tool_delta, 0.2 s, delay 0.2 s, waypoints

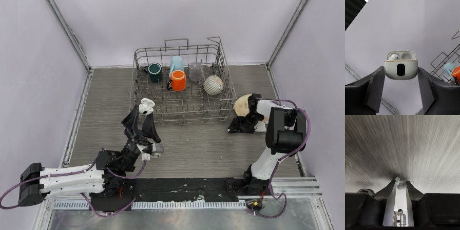R 280 927 454, -22 97 -1, -7 -2 -100, 18. L -113 569 351, 47 -53 70, 67 74 10, 54. Camera 941, -2 86 51, 100 3 0

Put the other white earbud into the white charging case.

R499496492502497500496 L500500500500500500489
